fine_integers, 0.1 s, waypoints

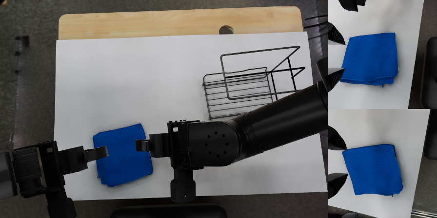R 292 43 116, 12 41 -90, -11 91 40, 39. L 273 178 123, 21 -39 -90, -11 90 -42, 39. Camera 204 6 990, 20 -1 -98, -4 -100 0
29172,4337,11611,-1180,29337,6311,3941,27283,17766,12341,-2231,28822,-6162,3930

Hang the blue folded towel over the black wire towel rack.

28944,4970,7914,-2172,29334,6319,3970,25775,19202,8369,-3206,28886,-6025,4006
